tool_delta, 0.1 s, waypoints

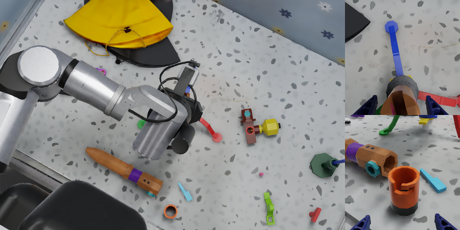R 0 1267 -97, -12 27 96, 99 0 12, 64. L 32 1144 258, 22 87 45, 91 -1 -42, 49. Camera 1317, 0 98 18, 100 0 0

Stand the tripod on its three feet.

R501500500500500500501 L499501507500500500501
